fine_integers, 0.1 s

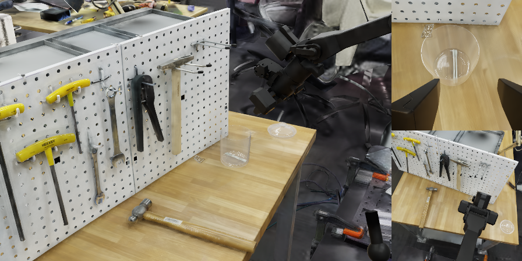R 455 -46 189, 58 -7 -81, -12 -99 0, 45. Camera 13 972 731, 47 -73 -49, -84 -54 0
45481,-4617,18874,29486,-1787,9566,4518

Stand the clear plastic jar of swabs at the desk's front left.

47397,-5654,16120,29573,-2035,9017,4614
